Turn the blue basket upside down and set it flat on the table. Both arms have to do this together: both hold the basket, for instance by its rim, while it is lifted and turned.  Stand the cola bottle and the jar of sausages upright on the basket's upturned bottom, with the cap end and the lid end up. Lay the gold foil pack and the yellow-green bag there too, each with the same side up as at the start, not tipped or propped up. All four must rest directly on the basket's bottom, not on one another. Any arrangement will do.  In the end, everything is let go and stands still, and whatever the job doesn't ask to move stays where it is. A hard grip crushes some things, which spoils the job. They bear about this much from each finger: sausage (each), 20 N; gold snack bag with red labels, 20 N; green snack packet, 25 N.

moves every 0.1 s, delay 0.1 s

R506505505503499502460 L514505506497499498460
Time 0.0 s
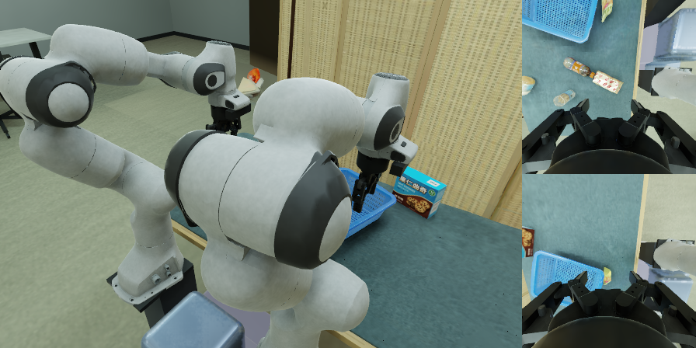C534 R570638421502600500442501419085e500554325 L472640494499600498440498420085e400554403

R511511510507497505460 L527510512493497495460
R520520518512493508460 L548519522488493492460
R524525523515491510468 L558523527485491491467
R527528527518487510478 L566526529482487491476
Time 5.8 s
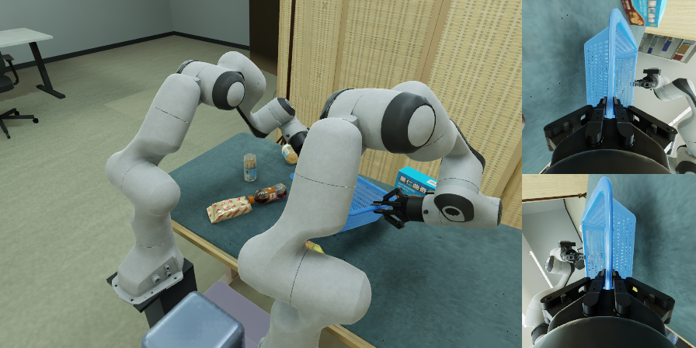C534 R597672459431543558504582443012e556565394 L558671506543543421555418486012e466579479

R519469494485498528490 L508471489474490519490
R518473493485501529490 L507475489473488517490
R519473494485503529490 L506479488473487516490
R521477495485506528490 L506483486473485516490
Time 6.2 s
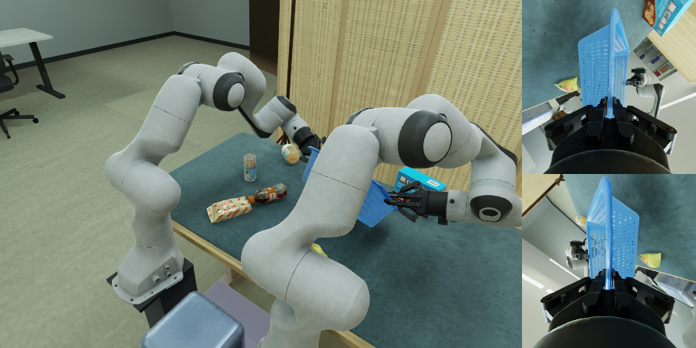C534 R604660456416523550472561426012e568576396 L562659501547522415575439526010e465580480

R521481496484507527490 L506484486473483517490
R520486497482509525490 L506488486474481518491
R519490496480509524489 L507492487474479518491
R518496496478511522491 L508498485475479518492
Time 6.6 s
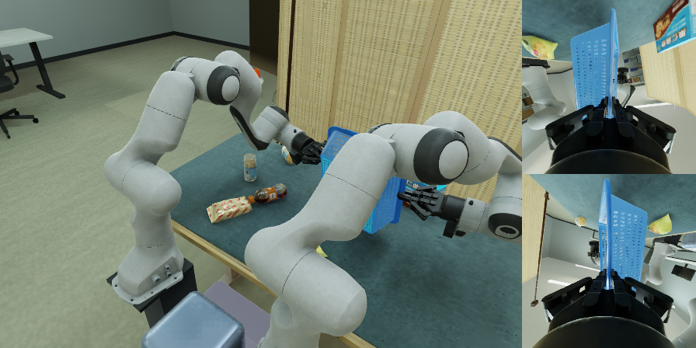C534 R612654453417504556446522419009e576582394 L565654495565503424575478563008e462574477

R517501496478511521492 L508502485476478519493
R517508496476511518493 L509508485478479521493
R516511497474510516494 L509511485478479522494
R517516497472510514494 L510517486478480522494
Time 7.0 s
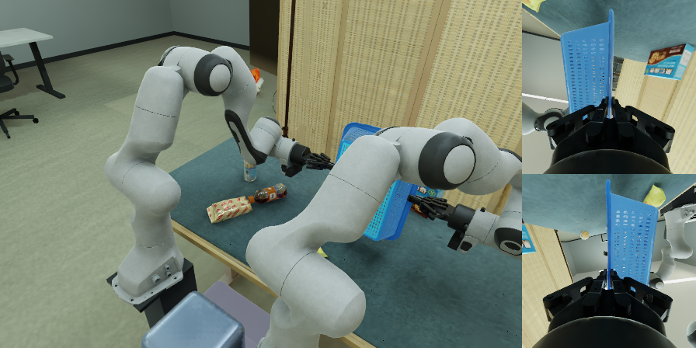C534 R619657451426502568434476429007e578583392 L569657489585503447550525583006e458565468

R516521497471509512494 L509521485479481522494
R515526497471506511494 L510526486479483523494
R515530497470505510493 L510530487479484524493
R516536498469502509493 L511534486478487524493
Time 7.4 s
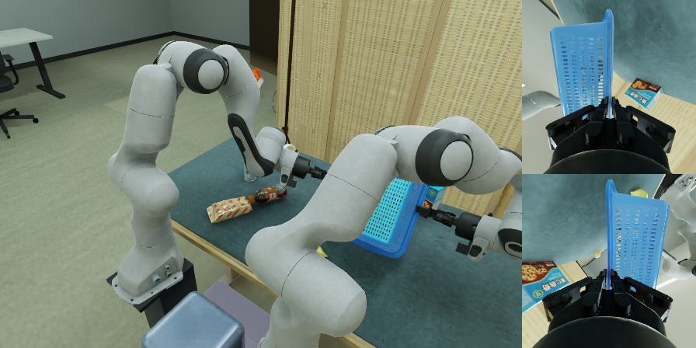C534 R626668448433520571435437457008e578583393 L572668483592521467513563576008e458561460

R515538497469501509492 L511537485478488523492
R516541498470498509492 L513541486477491521492
R515543497470497510491 L513543486476492520492
R513538498474496510491 L512538487478495517491
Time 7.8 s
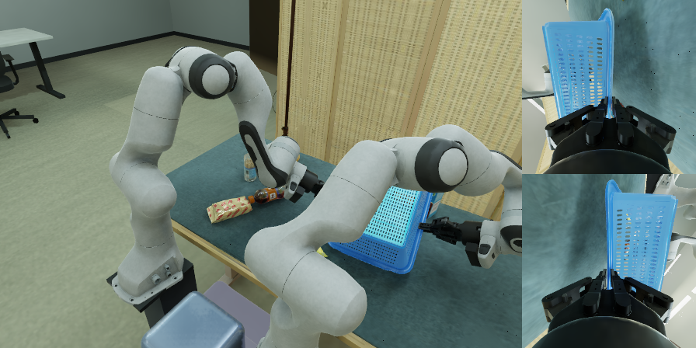C534 R633685445429541557446416493009e581593397 L575685476587541471477584549009e465564460

R511532499479496509491 L511533489481496514491
R508524499485496507491 L509526491485497509491
R506522500489496505491 L508525493489498506491
R503518501494497503491 L505521496494499503491
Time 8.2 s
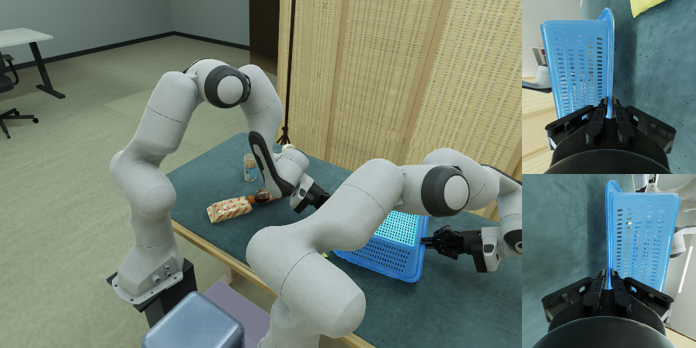C534 R637700444422547541456412516009e588610397 L578699472581547465459588525009e472573464

R501515502497498502491 L505518498496500502491
R500509501 L504511499e502511513
R499505502 L503507500e499508512
R498500503 L502502501
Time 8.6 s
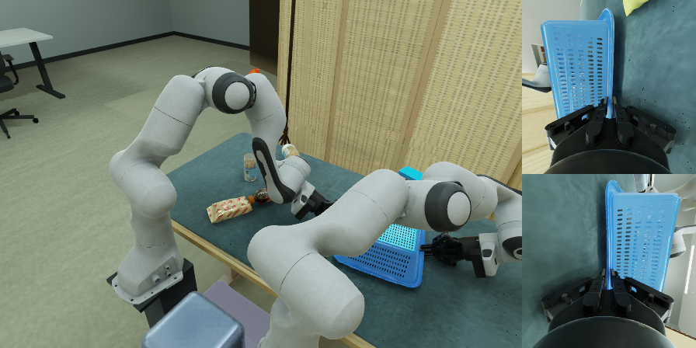C534 R638707443420547538457412520009e591618396 L579706471579548462457588520009e475578468

R498497503
R498497501 L502499499
R498497501 L502499499
R498497501 L502499499
R498497502
R497497502
R497497502
R499497500500499501540 L499499500500500500540
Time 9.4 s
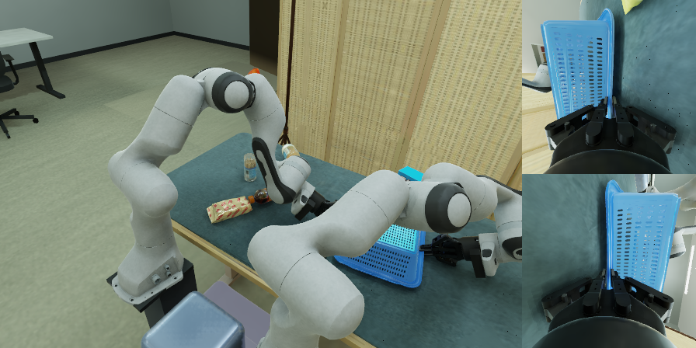C534 R638707444420547538457412520009e591619396 L579706472580548462457588520009e475579469

R502497499500499501540 L497498501500500500540
R509493496500499501540 L489495505500500500540
R517492493500500500540 L482490508500500499540
R519480490500500499540 L477482510505502498540
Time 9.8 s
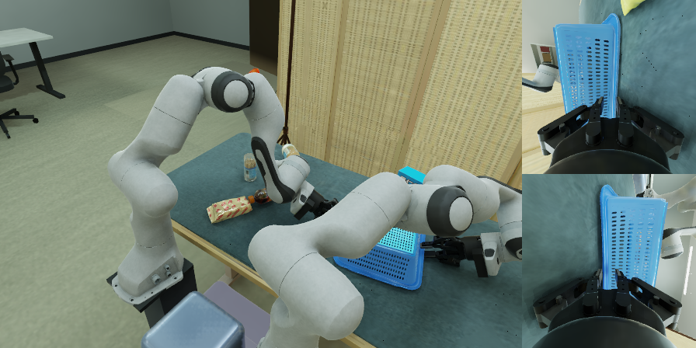C534 R640706443420547537458412519033e592619394 L577706473580548463457588520031e473577469

R515471490500500499540 L479477508510505497540e478478496
R511461483499500498538 L478475507520510496540e478475489
R510457473498500497529 L474479510528513495533
R505456458498500496520 L471484512532515494525
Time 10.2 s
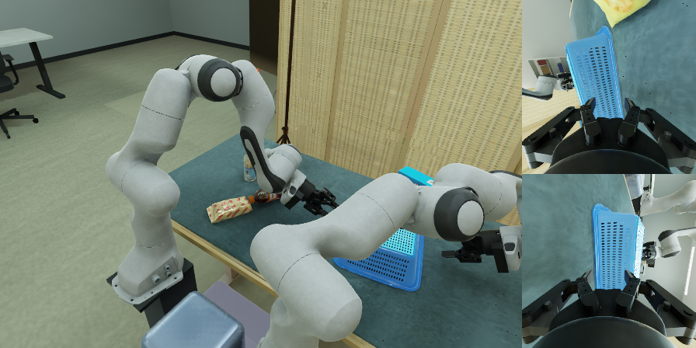C534 R647693436421549537455413520070e594615389 L569697477578552466465582545064e466568466

R502458452498500495510 L471487511534518494517
R496462450497500494500 L472491512534520495509
R494464450497500494500 L473492512534520495500
R493467448497500494500 L474494511533521496500
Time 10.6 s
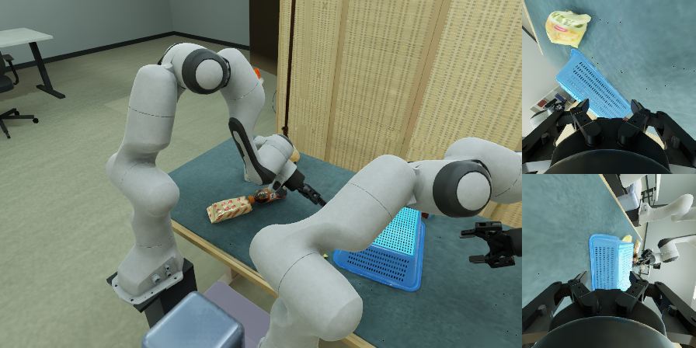C534 R648675416425556535449417523085e589597386 L558691483575561473491550586085e459560459

R493468446497500494500 L475495510533521497500
R493473451498500495500 L476495510533522498500
R493476458499500497500 L476496510533523499500
R494485470499500498500 L475497509532524500500
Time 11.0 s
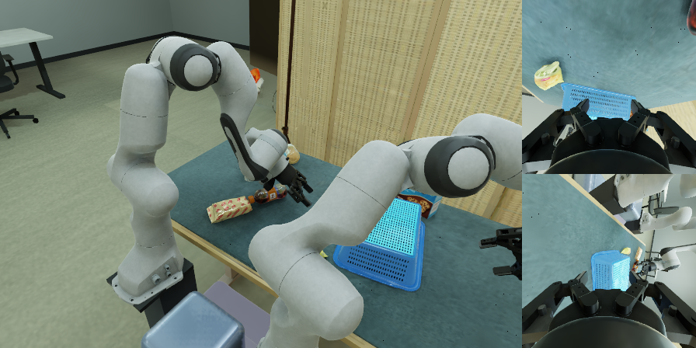C534 R646661394429563533443422526085e583583382 L548689487570569482524501597085e454556454

R496490478 L476497510531525500500
R498495491 L476498511530526501500
R499498498 L476498511529526502500
L476498510529527504500
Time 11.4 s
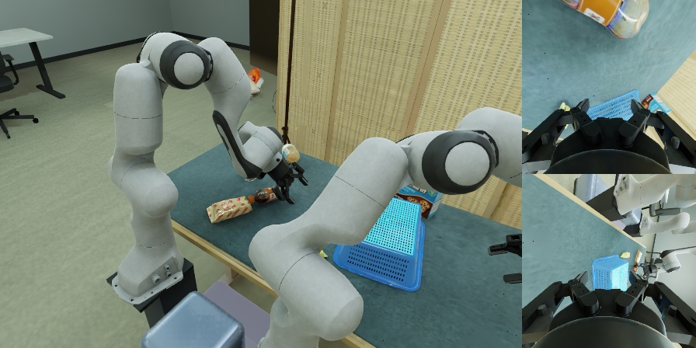C534 R645658386430564533442423527085e582579380 L539688492564576490558460571085e450553449

L476498509529527504500
L476499510528528505500
L475500511527528505500
L474500512526529507500
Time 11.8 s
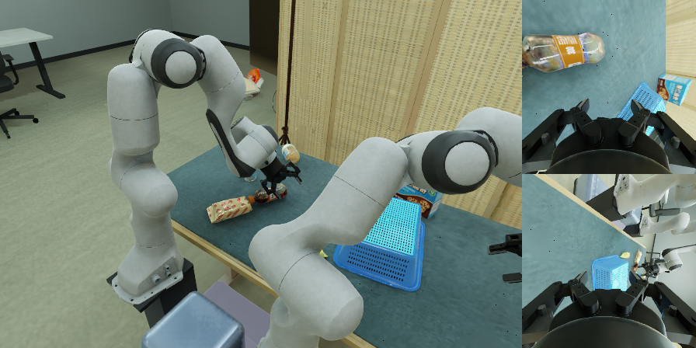C534 R645658386430564533442423527085e582579380 L530687497557582500581444518085e446551446

L474499511525530507500
L474499511524530508500
L472499513524530509500
L470501514523531510500
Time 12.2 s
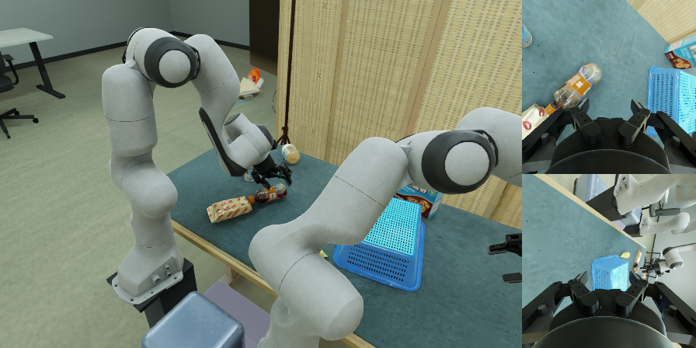C534 R645657386430564533442423527085e581579380 L520687503549587508581458459085e444550444

L469502515522531511500
L469504516519528510500
L472505515516524509500
L481508512511518507500
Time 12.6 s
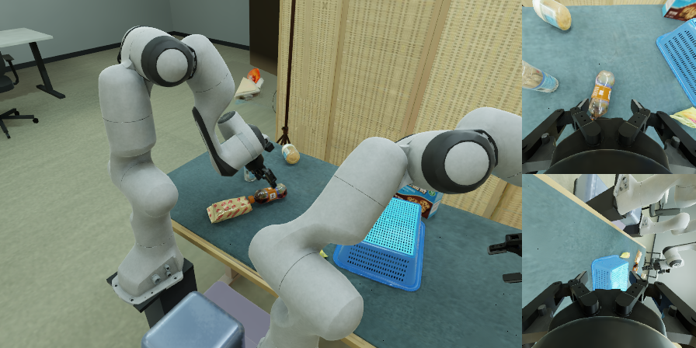C534 R644657386430564533442423527085e581579380 L508687509541590516557489419085e442549444

L488512510507512505500
L496510504503506503500
L498504502
hold
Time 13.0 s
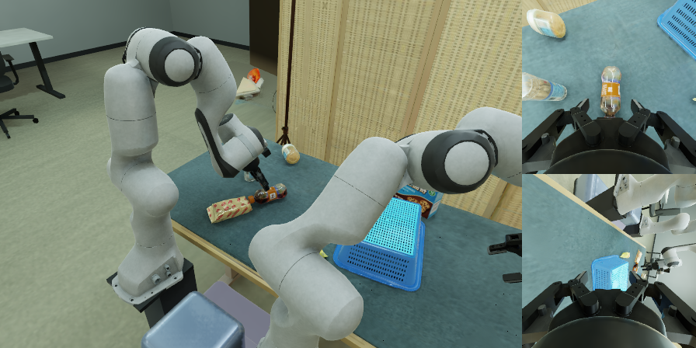C534 R644658386430564533442423527085e581579380 L505691513538591519545500411085e444550447

L498500499
L498500499
L498500499
L498500499
